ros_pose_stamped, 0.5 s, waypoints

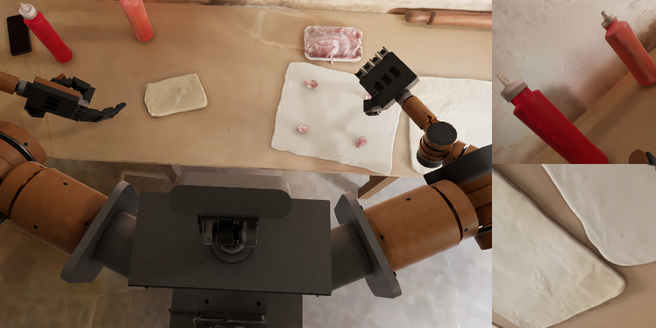R 481 -429 58, 12 -38 -92, -99 -1 -13, 46, tips -95 -75 148, -100 -121 153, -77 -139 150, -38 -90 42, -19 -109 35. L 432 519 115, 93 1 -36, 1 -100 0, 151, tips -94 46 167, -184 208 115, -159 231 111, -37 91 43, -19 109 35. Camera -147 -21 1189, 30 1 -95, 5 -100 1
right_pose: {position: {x: 0.4814, y: -0.4293, z: 0.0584}, orientation: {x: 0.687, y: -0.698, z: 0.180, w: 0.090}}
right_gripper: {position: 0.0460}
right_thumb: {thumb_x: -0.0946, thumb_y: -0.0745, thumb_z: 0.1482}
right_index: {index_x: -0.1000, index_y: -0.1207, index_z: 0.1528}
right_middle: {middle_x: -0.0771, middle_y: -0.1395, middle_z: 0.1497}
right_ring: {ring_x: -0.0375, ring_y: -0.0904, ring_z: 0.0417}
right_little: {little_x: -0.0191, little_y: -0.1090, little_z: 0.0346}
left_pose: {position: {x: 0.4317, y: 0.5190, z: 0.1155}, orientation: {x: -0.825, y: -0.004, z: -0.564, w: 0.000}}
left_gripper: {position: 0.1510}
left_thumb: {thumb_x: -0.0942, thumb_y: 0.0463, thumb_z: 0.1668}
left_index: {index_x: -0.1837, index_y: 0.2081, index_z: 0.1146}
left_middle: {middle_x: -0.1593, middle_y: 0.2315, middle_z: 0.1112}
left_ring: {ring_x: -0.0368, ring_y: 0.0906, ring_z: 0.0430}
left_little: {little_x: -0.0187, little_y: 0.1092, little_z: 0.0347}

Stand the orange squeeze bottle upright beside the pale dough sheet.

right_pose: {position: {x: 0.4903, y: -0.4295, z: 0.1297}, orientation: {x: 0.688, y: -0.696, z: 0.184, w: 0.087}}
right_gripper: {position: 0.0596}
right_thumb: {thumb_x: -0.0945, thumb_y: -0.0717, thumb_z: 0.1508}
right_index: {index_x: -0.1101, index_y: -0.1333, index_z: 0.1541}
right_middle: {middle_x: -0.0869, middle_y: -0.1528, middle_z: 0.1513}
right_ring: {ring_x: -0.0375, ring_y: -0.0906, ring_z: 0.0422}
right_little: {little_x: -0.0190, little_y: -0.1091, little_z: 0.0351}
left_thumb: {thumb_x: -0.0943, thumb_y: 0.0460, thumb_z: 0.1669}
left_middle: {middle_x: -0.1592, middle_y: 0.2314, middle_z: 0.1114}
left_little: {little_x: -0.0188, little_y: 0.1093, little_z: 0.0346}
